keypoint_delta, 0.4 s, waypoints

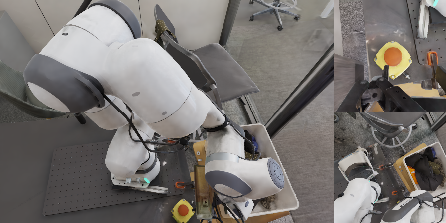R 97 754 129, -46 89 -1, 2 2 100, 71. Camera 1028, 0 83 56, 100 0 0

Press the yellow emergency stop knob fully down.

R503495503496500503499496512
